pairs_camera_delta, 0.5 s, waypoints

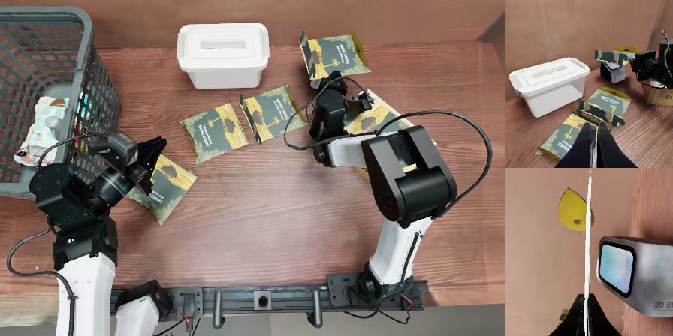R 221 -246 782, 29 -85 44, 5 47 88, 2. L -180 -47 575, 59 -70 40, 80 56 -21, 0. Camera 792, 0 -33 -94

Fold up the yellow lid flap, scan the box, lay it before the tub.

R: position x=-39 y=+65 z=-51 rotation rx=-2.7 ry=-3.1 rz=-13.3 grip=-2 | L: position x=+0 y=+0 z=+0 rotation rx=+0.4 ry=+0.3 rz=+0.7
